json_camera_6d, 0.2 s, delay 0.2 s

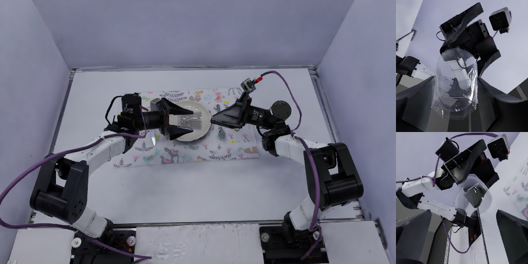R 55 -45 846, -97 -25 1, 0 5 100, 89. L -28 -35 860, 94 -12 31, 3 -90 -44, 57. Camera 949, 1 -52 -85
{"right": {"position": [0.055, -0.045, 0.846], "rotation": [0.253, -0.966, 0.050, -0.003, 0.051, 0.999], "gripper": 0.089}, "left": {"position": [-0.028, -0.035, 0.860], "rotation": [-0.333, -0.422, 0.843, 0.032, -0.899, -0.437], "gripper": 0.057}}

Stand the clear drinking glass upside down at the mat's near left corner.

{"right": {"position": [0.102, -0.034, 0.852], "rotation": [0.193, -0.980, 0.038, 0.138, 0.066, 0.988], "gripper": 0.089}, "left": {"position": [-0.084, -0.022, 0.881], "rotation": [-0.462, -0.506, 0.728, 0.318, -0.861, -0.396], "gripper": 0.016}}
